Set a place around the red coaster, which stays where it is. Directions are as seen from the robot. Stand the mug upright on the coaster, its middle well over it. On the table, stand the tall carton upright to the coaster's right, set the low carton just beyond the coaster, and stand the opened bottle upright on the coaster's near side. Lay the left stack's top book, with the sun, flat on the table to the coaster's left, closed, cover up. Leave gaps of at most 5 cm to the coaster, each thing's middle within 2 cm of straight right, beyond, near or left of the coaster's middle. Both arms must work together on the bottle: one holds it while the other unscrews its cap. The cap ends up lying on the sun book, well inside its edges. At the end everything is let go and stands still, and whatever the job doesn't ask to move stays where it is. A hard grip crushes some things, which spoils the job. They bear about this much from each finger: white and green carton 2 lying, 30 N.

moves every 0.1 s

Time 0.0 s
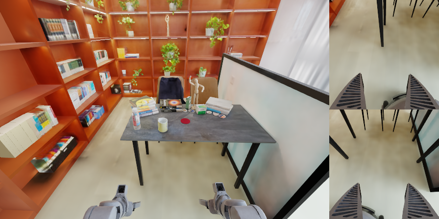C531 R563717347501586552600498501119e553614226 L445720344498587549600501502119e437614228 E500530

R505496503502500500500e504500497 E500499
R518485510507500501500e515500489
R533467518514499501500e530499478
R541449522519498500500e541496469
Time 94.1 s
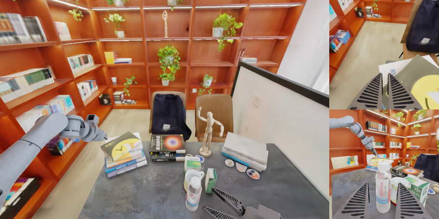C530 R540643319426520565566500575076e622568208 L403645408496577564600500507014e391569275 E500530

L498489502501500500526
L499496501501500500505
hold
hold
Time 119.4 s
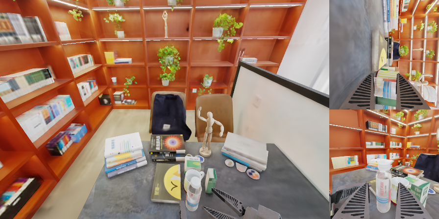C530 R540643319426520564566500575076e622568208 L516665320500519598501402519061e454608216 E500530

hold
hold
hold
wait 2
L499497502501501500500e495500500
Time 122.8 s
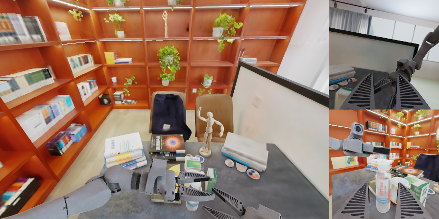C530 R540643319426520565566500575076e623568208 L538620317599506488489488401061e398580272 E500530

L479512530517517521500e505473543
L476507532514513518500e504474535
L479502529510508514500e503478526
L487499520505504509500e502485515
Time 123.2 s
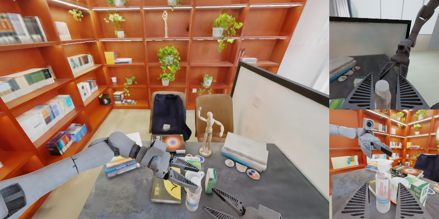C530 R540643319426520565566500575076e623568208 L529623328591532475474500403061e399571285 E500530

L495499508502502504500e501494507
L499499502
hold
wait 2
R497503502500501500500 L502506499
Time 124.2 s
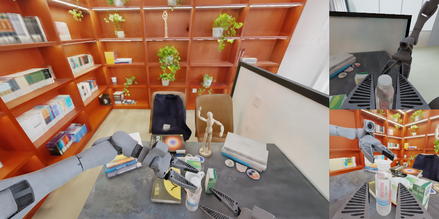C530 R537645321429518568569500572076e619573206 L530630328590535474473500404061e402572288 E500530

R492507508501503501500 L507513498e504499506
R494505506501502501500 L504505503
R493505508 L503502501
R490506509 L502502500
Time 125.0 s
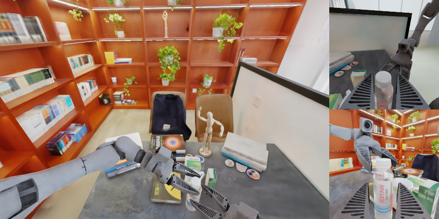C530 R531648327431517570571501570076e613582207 L532634327590535474472500404061e403572290 E500530

R488503512 L499496504
R488503512 L500497502
R490502510 L501498500
R493502507 L501498500
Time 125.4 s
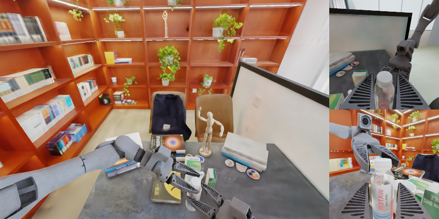C530 R527649331431517570571500570076e611585209 L532634328590535474473500404061e403571290 E500530

R494502504
R496502502500500499492 L500499500499499500492
R497502501500500499492 L500500500499499500492e499495503
R497501500500500500484 L499502499500500500484e500496503
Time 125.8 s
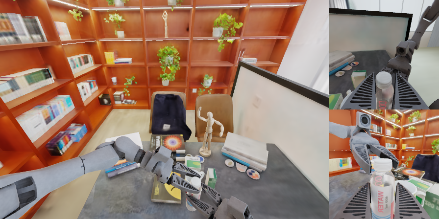C530 R526649332431517570571500570065e610586209 L532633328591534475473500404049e403570291 E500530

R498502500499500500484 L499498503501500500484
R498501500499500500484 L500500501500500500484
R499502500500500499484 L500501500500500500484
R499501500500499499484 L500500500500500500492
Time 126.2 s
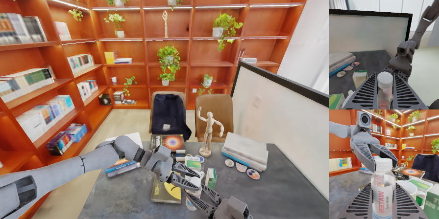C530 R526649332431517570571500570054e610586209 L532633328591534475473500404041e403570291 E500530

R499501500500499500492 L500500500500500500492
R499501499500500500492 L500500500500500500492
R500501499500500500492 L501500500500492500490
L501500500500484500490
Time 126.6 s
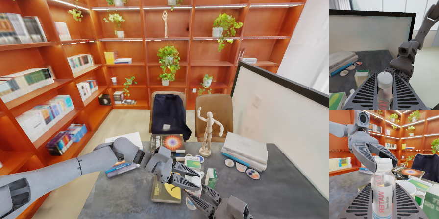C530 R527649333431517571572500570054e610586209 L533633329592535482481501402041e400569288 E500530

R498501498 L498500499499481500490
R498501497 L498500499499481500490
R498501497 L498501498499481500490
R498501497 L498501498499481500490
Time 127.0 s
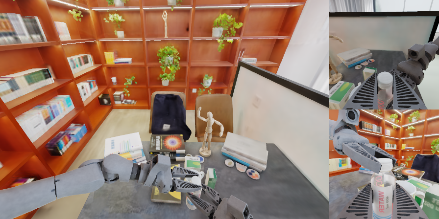C530 R527649333431517571572500570054e610586209 L533633330594534509509501400041e391567276 E500530

R498501497 L498500498499481500490
R498501498 L498500498499481500490
R498501498 L498500498499481500490
R499501498 L499500499500482500490
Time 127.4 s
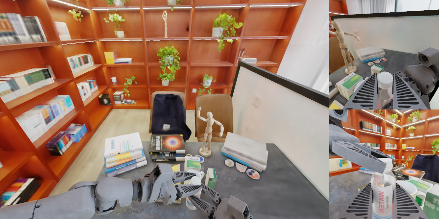C530 R526649332431517570571500570054e610586209 L532633330587534535537500407041e387567267 E500530

L499500499500482500490
L499500499500481500490
L500500499500481500490
L500500499500481500490
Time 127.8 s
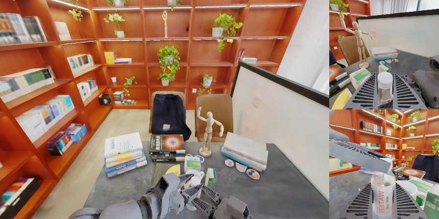C530 R526649332431517570571500570054e610586209 L531633331574534558561500421041e390575262 E500530

L500500499500481500490
L501499500500481500490
L501499500499481500490
L501498500500481499490
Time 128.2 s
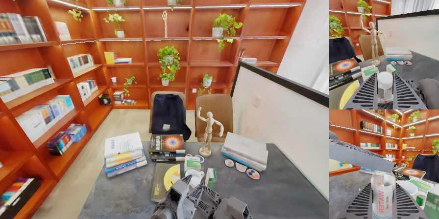C530 R526649332431517570571500570054e610586209 L531633332555534576581500441041e400590255 E500530

L501496500500481499490
L501497500499481500490e547539462
L501493499500489500490e532525465
L501491497499497499490
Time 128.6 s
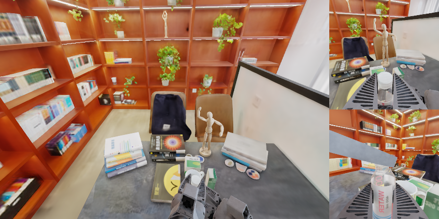C530 R526649332431517570571500570054e610586209 L530630332539534586591500459041e413602244 E500530

L501492498
L500493500e505503482
L499493502e506504477
L498496498
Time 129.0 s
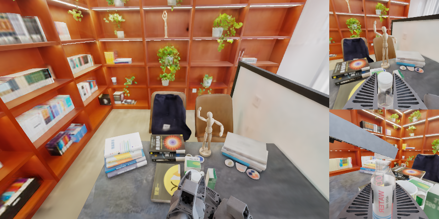C530 R526649332431517570571500570054e610586209 L530627332539534585591500458041e414602239 E500530

L499497499
L498497502
L496497503e504501485
L496497503e504501482
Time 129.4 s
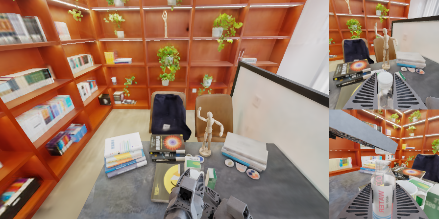C530 R526649332431517570571500570054e610586209 L529625334539534586591500458041e414602236 E500530

L498501499
L498499501
L497498502
L497498502
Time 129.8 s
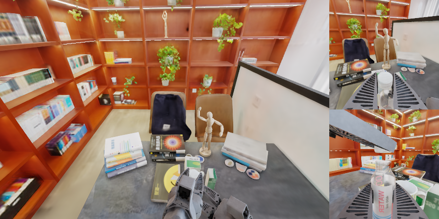C530 R526649332431517570571500570054e610586209 L528624334539534585591500458041e414602234 E500530

L498499502e503501490
L498500501e504501489
L498501499
L498499501
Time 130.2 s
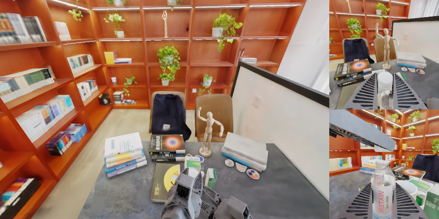C530 R526649332431517570571500570054e610586209 L527624335539534585591499458041e415602231 E500530

L498499502
L498499502
L498499502
L498499501
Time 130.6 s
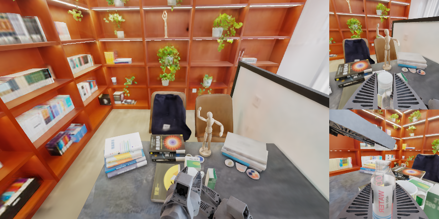C530 R526649332431517570571500570054e610586209 L527623335539534585591500458041e415602231 E500530

L498499501e502501495
L499500501e503501495
L498500501
L498499502
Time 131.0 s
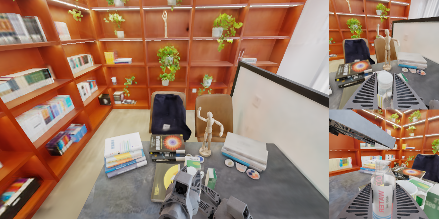C530 R526649332431517570571500570054e610586209 L526623336539534585591500458041e415602230 E500530

hold
hold
hold
hold
L499501505501499500490e502501498
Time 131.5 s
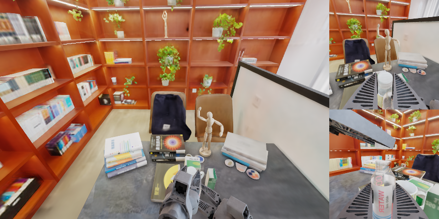C530 R526649332431517570571500570054e610586209 L526623336539534585591500458041e415603230 E500530

L496505517502498499490e507503495
L491511533503496497490e513505490
L485518543504494497490e520507486
L478528546504494497490e525507482
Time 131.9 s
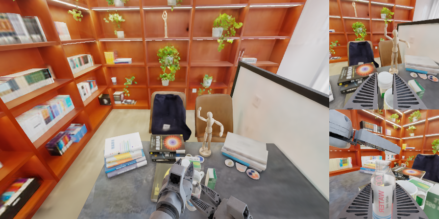C530 R526649332431517570571500570054e610586209 L521628351535528589593500464041e421604226 E500530

L472539542503495498490e527506479
L468550532501496500490e529505478
L468559518499497501490e530503477
L472564503497499501490e528501478
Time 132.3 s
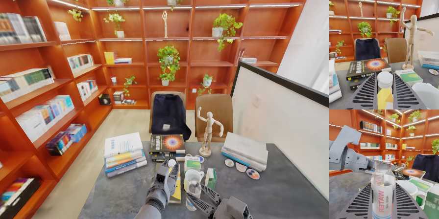C530 R526649332431517570571500570054e610586209 L506649364531527591595502468041e431606218 E500530

L480561490495500501490e524499480
L487550485495501500490e519499485
L494531488497501500490e512499490
L499512494e506499496
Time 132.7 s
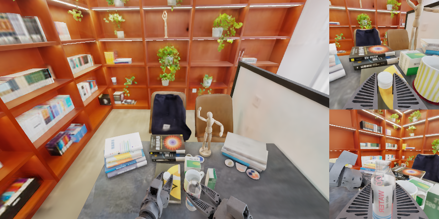C530 R526649332431517570571500570054e610586209 L501666360531533589594500467041e438606213 E500530

L501502498
hold
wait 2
L499502500
L499506499499500500490
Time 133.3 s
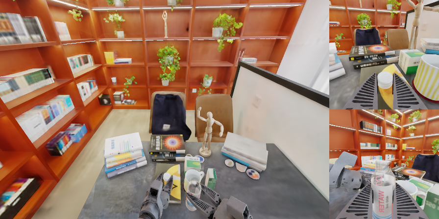C530 R526649332431517570571500570054e610586209 L501667359531533589594500467041e438606212 E500530

L500507500
L500506501
L499504501
L499503501
